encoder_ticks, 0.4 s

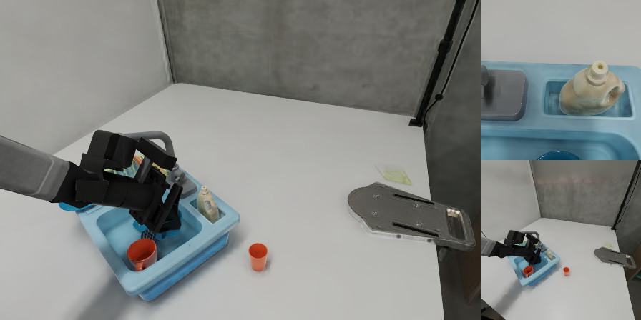R joints 0 130 77 8 15 15, 524 -38 103, 68 -27 -68, -37 -93 0, 52. Camera 192 -371 565, 74 35 -58, 40 -92 -4
2044,3530,2922,2143,2224,2221,52

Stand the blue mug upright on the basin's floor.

2043,3566,2919,2199,2232,2228,46
